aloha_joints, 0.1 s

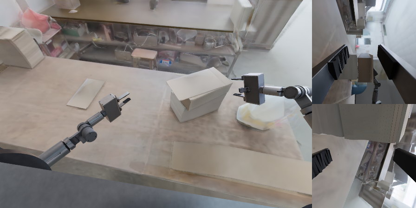R joints 143 -39 -129 -68 70 50 -109, 792 -384 240, 66 47 -59, 48 34 81, 96. L joints 86 76 -71 -86 -29 0 -70, 632 269 219, 82 -58 0, 1 0 100, 46. Torso joints 197. Base. Head 8 52. Camera 61 9 900, 62 9 -78, 14 -99 0
[1.499, 1.328, -1.238, -1.506, -0.502, 0.005, -1.220, 0.48, 2.498, -0.689, -2.260, -1.183, 1.216, 0.867, -1.897, 1.00, 0.197, 0.000, 0.000, 0.000, 0.146, 0.900]

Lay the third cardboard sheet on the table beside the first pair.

[1.429, 1.335, -1.156, -1.496, -0.510, 0.050, -1.230, 0.48, 2.498, -0.689, -2.260, -1.183, 1.216, 0.866, -1.897, 1.00, 0.197, 0.000, 0.000, 0.000, 0.146, 0.899]
